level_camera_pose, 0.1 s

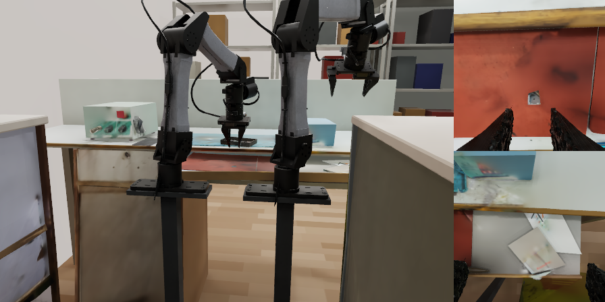R 374 45 1062, 4 88 48, 99 2 -12, 94. L 26 221 1126, 1 99 15, 98 2 -17, 32. Camera 300, 0 21 98, 100 0 0
R594511515504588548599502488094 L506555532501599515598502483032

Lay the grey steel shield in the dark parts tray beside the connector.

L507556530503598518599500485033
